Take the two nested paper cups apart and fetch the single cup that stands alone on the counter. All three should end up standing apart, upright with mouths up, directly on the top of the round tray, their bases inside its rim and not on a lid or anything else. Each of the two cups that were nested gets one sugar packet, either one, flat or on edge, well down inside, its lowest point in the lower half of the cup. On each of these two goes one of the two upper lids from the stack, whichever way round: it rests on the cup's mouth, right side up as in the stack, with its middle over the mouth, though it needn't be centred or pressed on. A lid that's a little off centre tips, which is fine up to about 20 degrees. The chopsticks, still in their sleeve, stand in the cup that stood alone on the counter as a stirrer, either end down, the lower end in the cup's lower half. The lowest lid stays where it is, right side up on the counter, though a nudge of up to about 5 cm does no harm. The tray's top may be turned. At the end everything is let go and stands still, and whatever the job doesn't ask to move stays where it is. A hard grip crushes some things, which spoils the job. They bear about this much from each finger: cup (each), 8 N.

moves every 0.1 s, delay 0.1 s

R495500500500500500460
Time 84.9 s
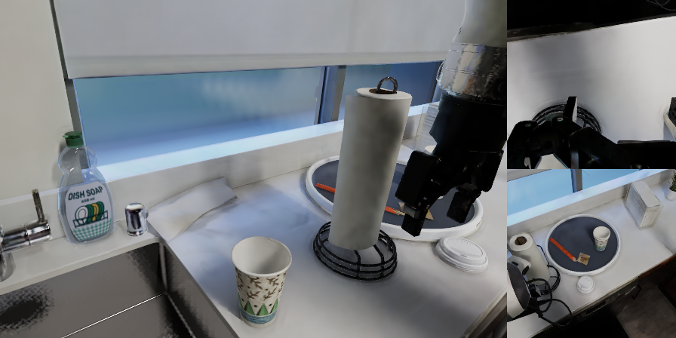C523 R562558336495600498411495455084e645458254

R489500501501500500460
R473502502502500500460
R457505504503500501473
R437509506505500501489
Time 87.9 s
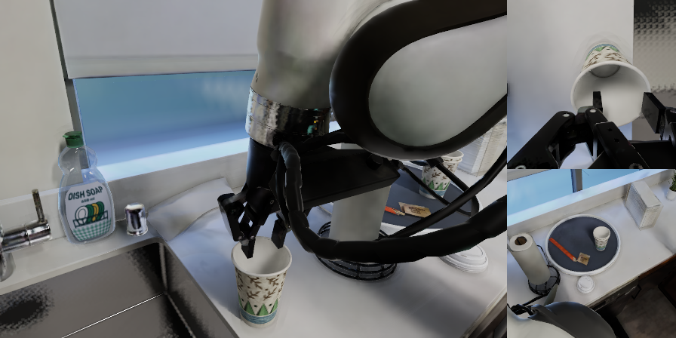C523 R508570342492599515413501452041e616463289

R500509506
R499509506
R498509506
R497508506
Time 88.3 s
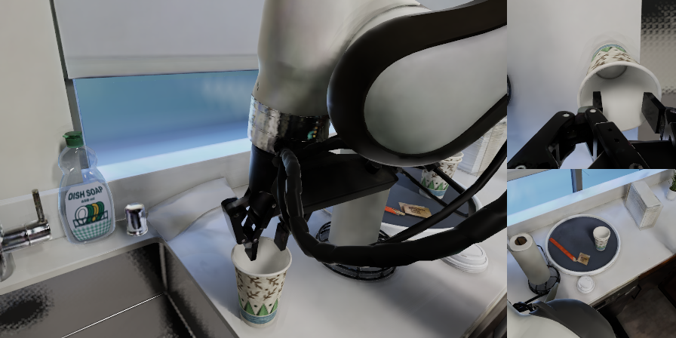C523 R509573343494599515412501452041e616464290

R496509505
R496509504
R495510503
R495508503
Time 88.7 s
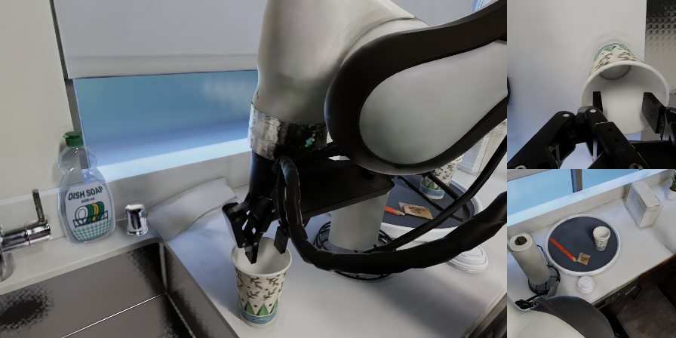C523 R509575344494599514413501451041e615465291

R495509502
R495509502
R495509502
R496508502
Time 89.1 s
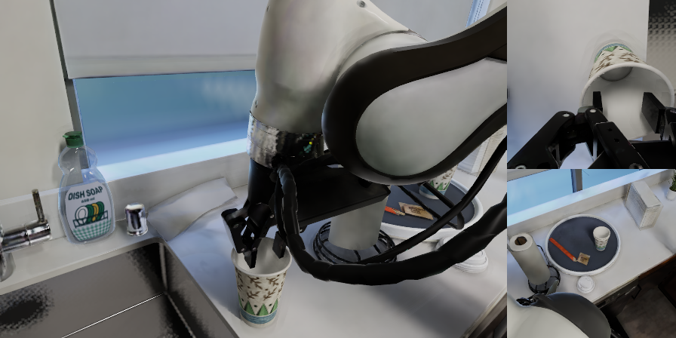C523 R509577345494599514413501451041e614465293

R496505501501500502511
R496503501501500502511
R496501500501500502511
R496500500
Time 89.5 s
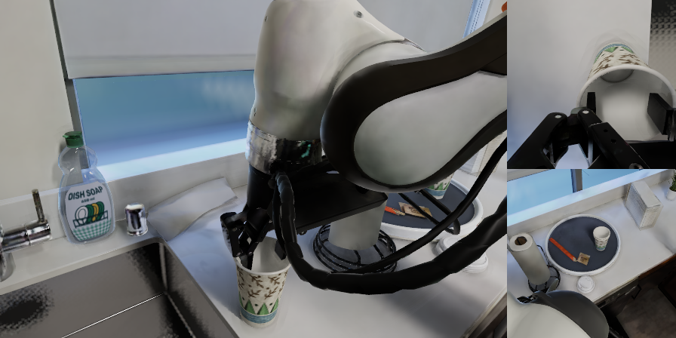C523 R509579345494599515412502452052e614466293

R497500500
R498501500
hold
hold
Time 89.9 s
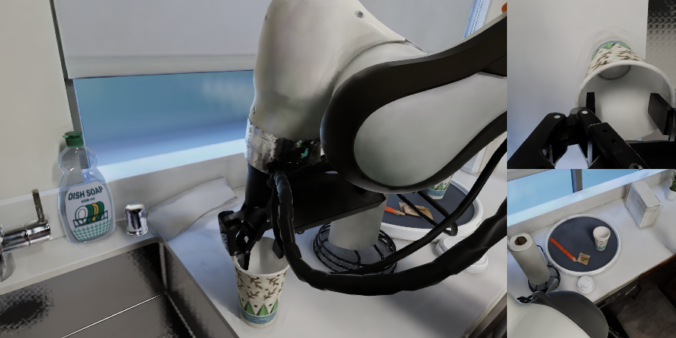C523 R508578345492599515413500452052e613466294

R501501499
R502501499
R502500499
R502503500
R502506500
R501508500
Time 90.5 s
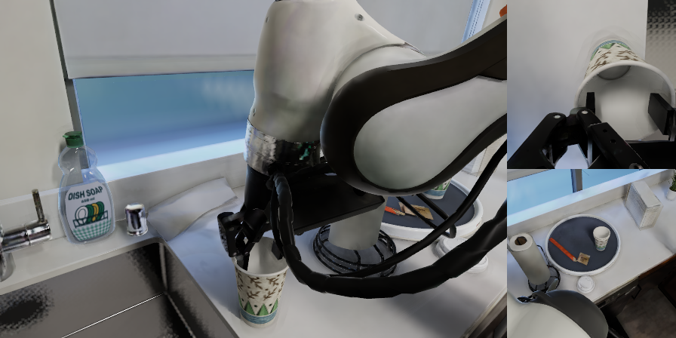C523 R508579345492598515413500452052e613466294

R500509501
R501509500
R503510499
R504512498
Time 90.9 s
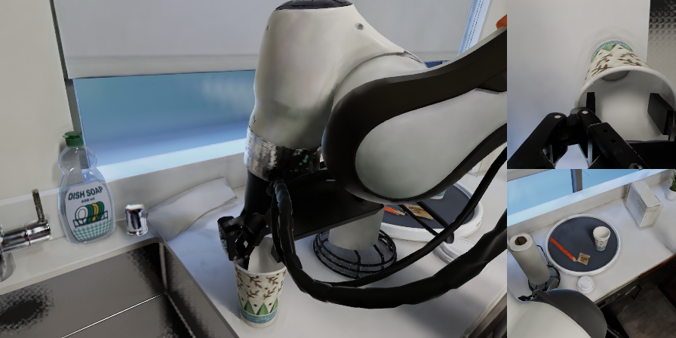C523 R508581345491598516413500451052e613466294

R505511498
R505510498
R505510498
R505509498
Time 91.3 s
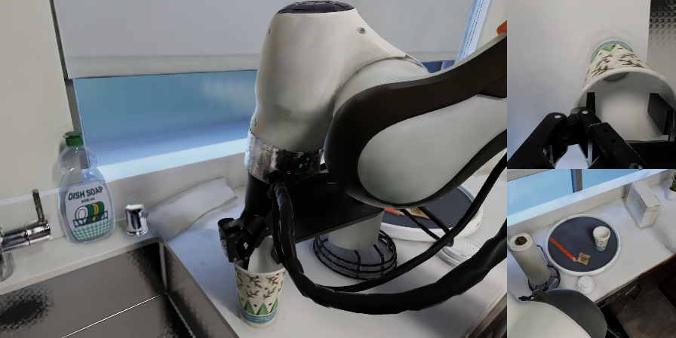C523 R507581346491598516413500451052e613466294

R505509498
R505509498
R505509498
R505509498
R505504498
R505498498
R505489499
R505480501
R506466511499499499500
R508452521
R512439536498497499500
R515432546497495499500
R519432554497494499500
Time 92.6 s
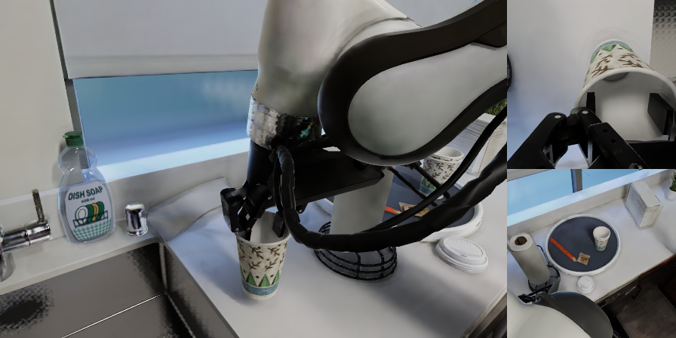C523 R509568355491598518413501451052e615465293

R521435557497493500500
R523442559496492500500
R524447559496492500500
R527454561496491500500
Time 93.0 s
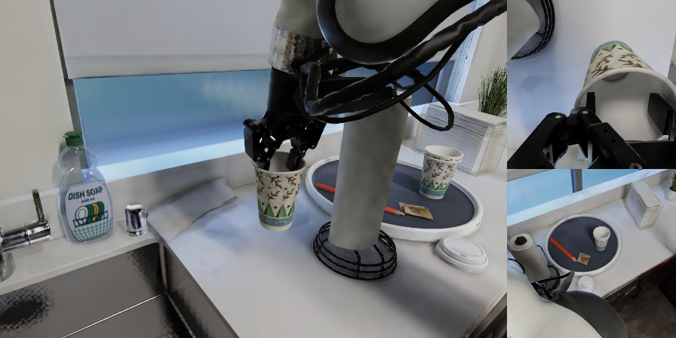C523 R517551375492598519416503447052e618465295

R527460562495491501500
R529471564494490501500
R530479567494490501500
R532489568494490502500
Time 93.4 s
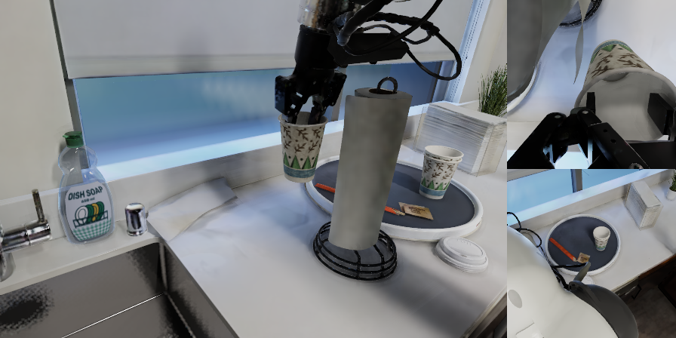C523 R530540398492598519420505441052e620467301

R534495567494490502500
R537503565494490503500
R539508563494490503500
R540515560495490503500
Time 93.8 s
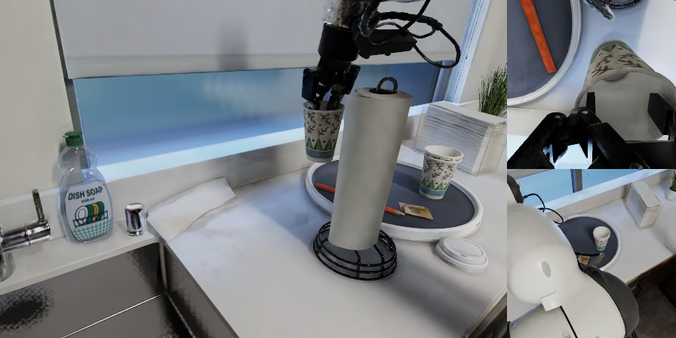C523 R543541417492598517423505436052e621471310

R541520558495490504500
R540527554495490504500
R540531553496491504500
R539536550496491505500
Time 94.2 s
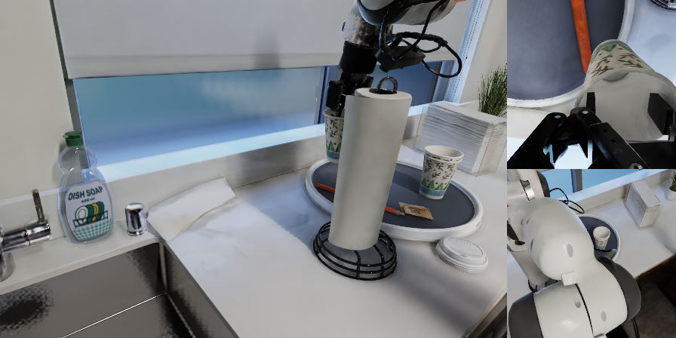C523 R561552436493599514429505430052e623479321

R537539548497492506500
R532538542497493506500
R528535536498494506500
R518528528498495506500
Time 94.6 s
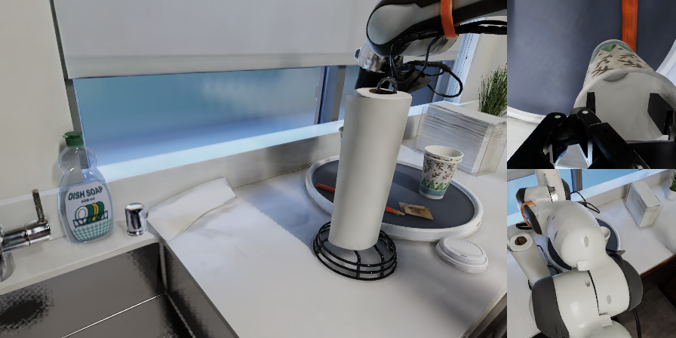C523 R573565447492599513431504427052e626485328

R511521521498495506500
R503515513499496506500
R498512508499496506500
R496509505499497505500
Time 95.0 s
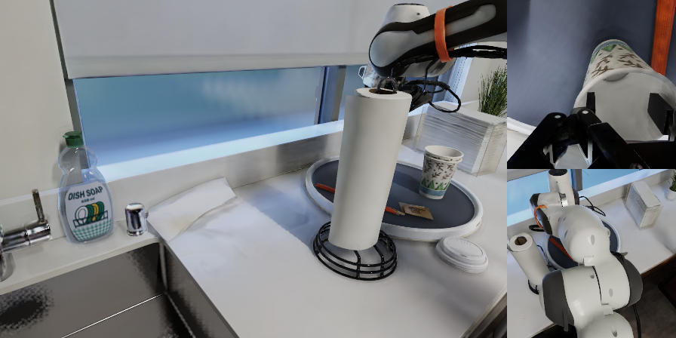C523 R577574451492599513433504426052e627490333

R496506503498497505500
R497502502499497505500
R497498502499497505500
R497498501499497505500
